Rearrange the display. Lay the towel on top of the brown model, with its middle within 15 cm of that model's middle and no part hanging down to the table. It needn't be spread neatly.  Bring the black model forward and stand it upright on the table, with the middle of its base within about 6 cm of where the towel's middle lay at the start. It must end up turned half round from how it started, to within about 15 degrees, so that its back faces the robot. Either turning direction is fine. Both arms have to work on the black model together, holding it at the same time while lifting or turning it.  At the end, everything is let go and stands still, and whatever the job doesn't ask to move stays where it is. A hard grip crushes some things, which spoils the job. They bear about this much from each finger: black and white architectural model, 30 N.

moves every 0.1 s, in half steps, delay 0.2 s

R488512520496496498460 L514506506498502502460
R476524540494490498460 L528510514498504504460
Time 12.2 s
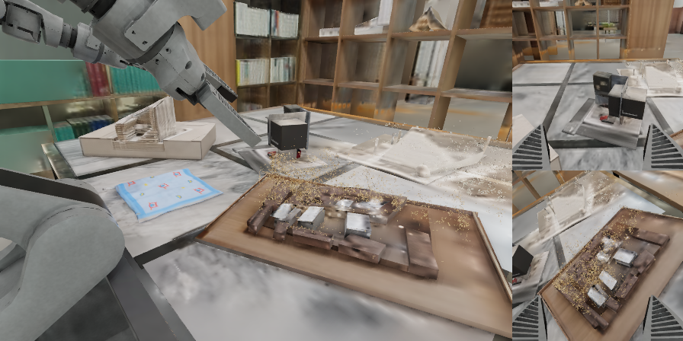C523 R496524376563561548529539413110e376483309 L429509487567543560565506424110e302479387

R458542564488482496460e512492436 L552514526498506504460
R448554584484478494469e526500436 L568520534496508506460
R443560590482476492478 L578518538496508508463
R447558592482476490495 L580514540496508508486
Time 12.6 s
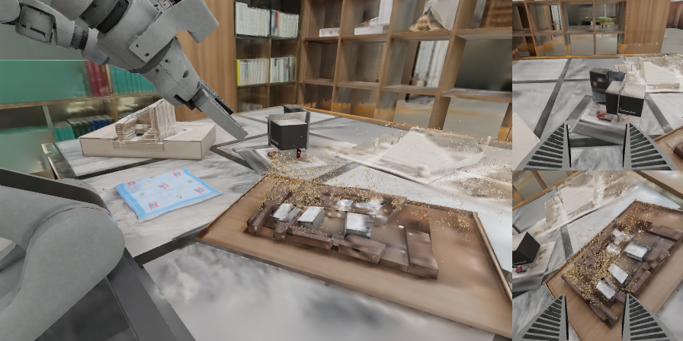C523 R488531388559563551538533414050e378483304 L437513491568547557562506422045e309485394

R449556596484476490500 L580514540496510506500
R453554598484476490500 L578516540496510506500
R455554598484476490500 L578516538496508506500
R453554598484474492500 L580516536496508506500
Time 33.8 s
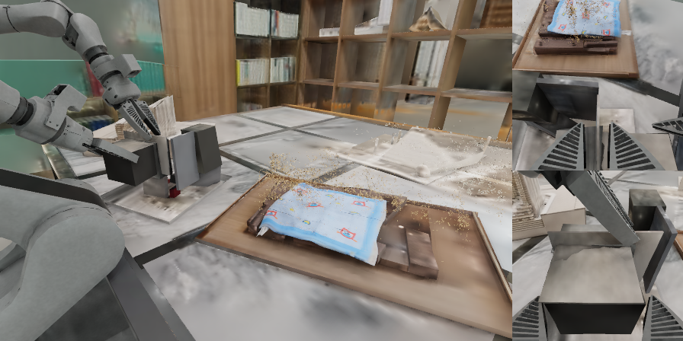C523 R407563435537556574589501455119e393489293 L429550450552583480459503409028e301466449

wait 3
R496492490 L494492502
R492484482 L488484506502500502500
R486482474 L472486510504500510500
R480480470 L456494512504500516500
R508458482498474502500 L452498518506500516500
R534440494496448502500 L452500518508500516500
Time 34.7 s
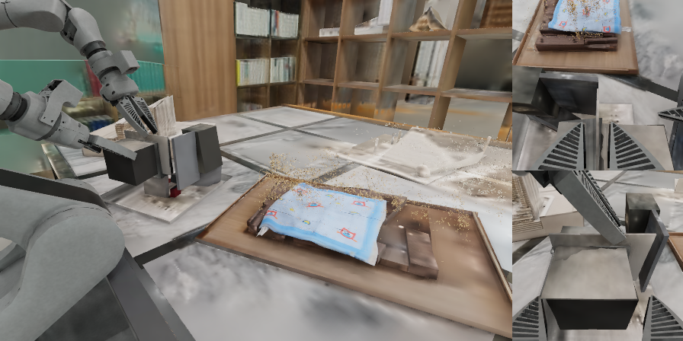C523 R406557431535556575590501457119e400489289 L424548452546587482459503409028e300463451

R556442504494434498500 L464500512506500514500
R552450510494428498500e680530513 L476500508504500510500
R550466518496428496460 L488498508
R544480522496432494460 L496498506
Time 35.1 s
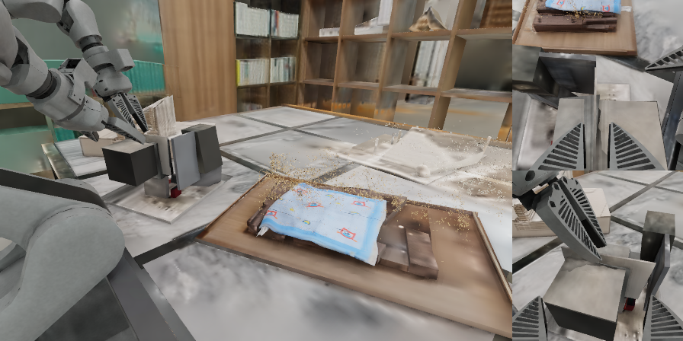C523 R414548432503558581600502494119e421491287 L418548454539591485459502409028e300460453

R548494526496436492460 L498500504
R552498530496440494460
R548498534496442494463
R548496538498442494486
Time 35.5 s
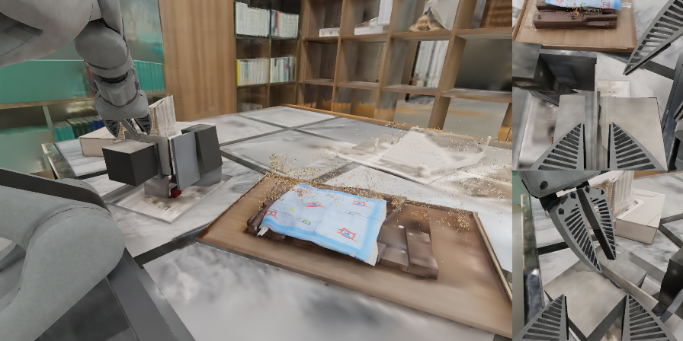C523 R420546436468561573592501540044e453491299 L418548454539591485459503409028e300460454

R554494544500440494500
R554494546500438494500
R548492546500444494500
R540490544500448496500
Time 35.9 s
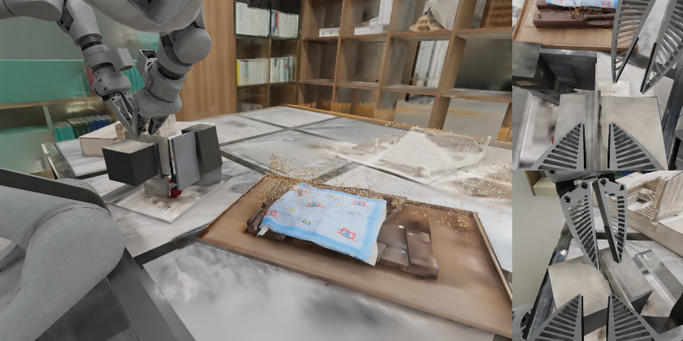C523 R429548442439564547563502578029e474485322 L418548455539591485459503409028e300460454

R524490532500462498500
R516490524502476498500
R504496508502490498500
Re512488508
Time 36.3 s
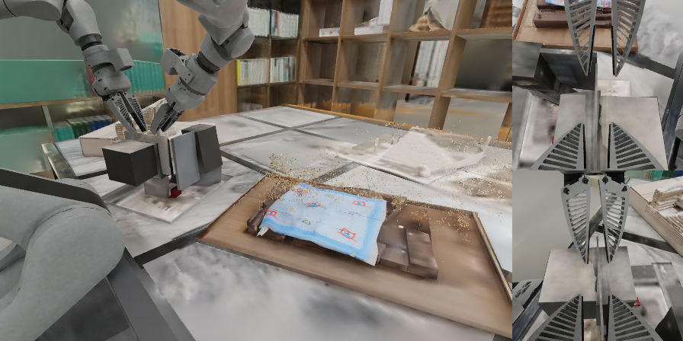C523 R433546447431565533544501590029e479481338 L418548455539591485459503409028e300460454

R498502496e510490502
hold
hold
hold
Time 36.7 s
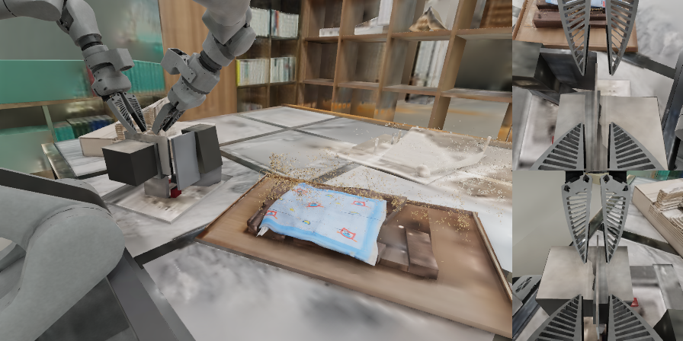C523 R434547447432566533543500590029e480480340 L418548455539591485459503409028e300460454

hold
hold
hold
hold
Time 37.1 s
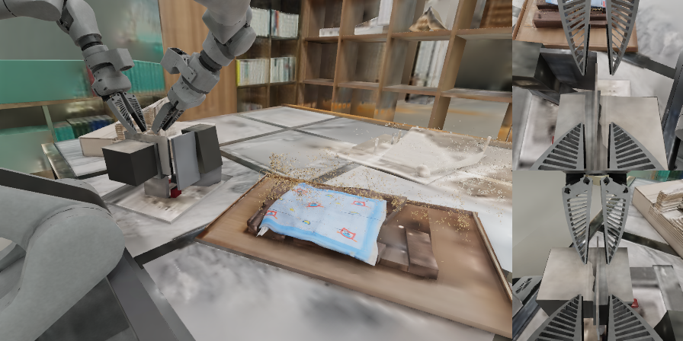C523 R433546447432565533543500590029e480480340 L418548455539591485459503409028e300460454

hold
R496512500 L500504500
R494524502 L500508500
R492530504 L502514498
R492534502500502500500 L504516498
R496528502e504494502 L504512502
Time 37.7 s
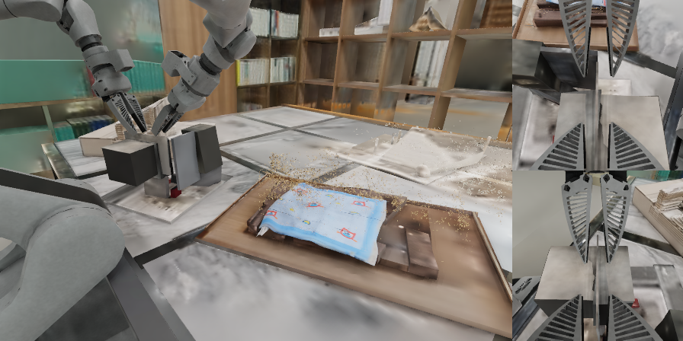C523 R433549448431565533543501590029e480480341 L418550455538591486459503409028e300460454

R498522500e510490504 L504510502
R508502506 L504508500
R504498504 L504504500
L504502500
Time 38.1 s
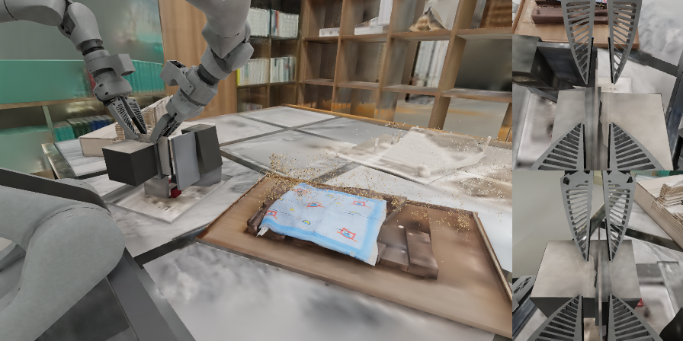C523 R432553448432565533544501590029e480480341 L418552455538591486459503409028e301460454

L504500500
R500500502500500500476 L504500500500502498477
R500500502500500500476 L502500500500502500477
R500498500500500500491 L500498498498500500491
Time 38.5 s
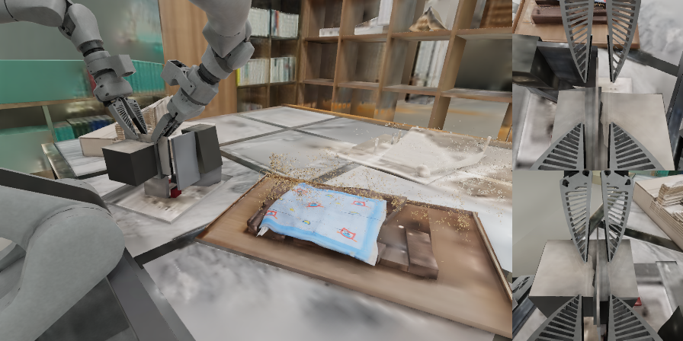C523 R432553448432565533544500590009e480480341 L418552455539591485458503409009e301461454

Re512488502
R498496500e514484502 L500496500
R502492500 L500492502
R498488500500502500500 L500490502500502500500
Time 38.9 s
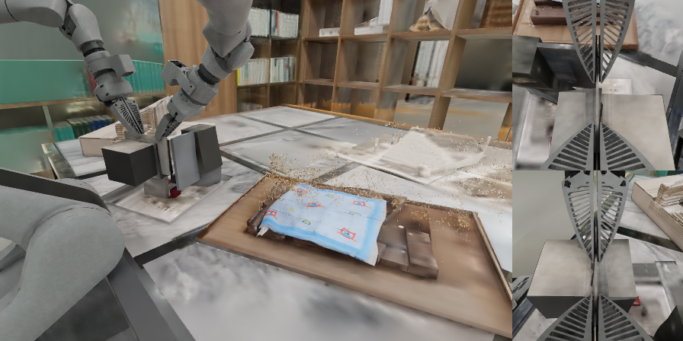C523 R432553448432565533544501590003e481478341 L418552455539591485458503409004e301460454

R494488498500506500500 L496488502500506500500
R486490496500514500500 L492488506500514500500
R480492494498522500500 L488490508500522500500
R476496492498526502500 L484494508500526500500
